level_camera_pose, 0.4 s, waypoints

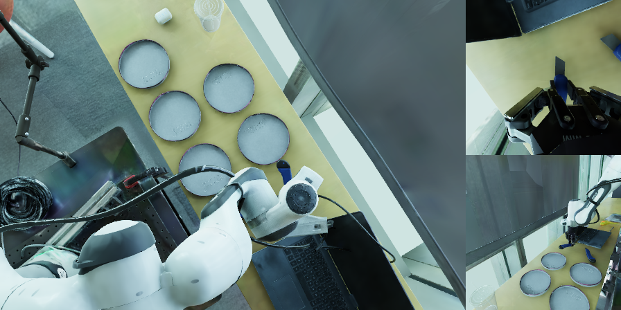R 179 1146 20, 8 100 1, -99 8 -15, 28. Camera 1185, 0 99 14, 100 0 0
R545786255508600501401508485028

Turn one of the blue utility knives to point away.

R541784256503600501403503525000
